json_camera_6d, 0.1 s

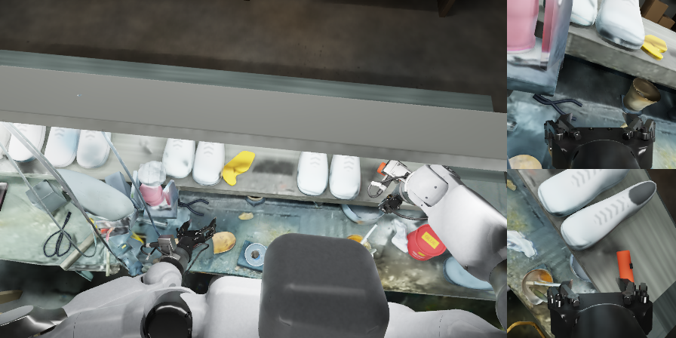R 381 71 1094, 3 12 99, 60 -80 8, 76. L -167 167 1284, 26 -45 86, 94 -10 -33, 88. Camera 1360, 2 -39 -92
{"right": {"position": [0.381, 0.071, 1.094], "rotation": [-0.802, -0.590, 0.095, 0.597, -0.798, 0.083], "gripper": 0.076}, "left": {"position": [-0.167, 0.167, 1.284], "rotation": [-0.233, -0.888, -0.397, 0.938, -0.097, -0.333], "gripper": 0.088}}

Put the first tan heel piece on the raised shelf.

{"right": {"position": [0.381, 0.071, 1.094], "rotation": [-0.801, -0.590, 0.095, 0.597, -0.798, 0.083], "gripper": 0.076}, "left": {"position": [-0.178, 0.183, 1.300], "rotation": [-0.214, -0.936, -0.279, 0.954, -0.138, -0.266], "gripper": 0.088}}
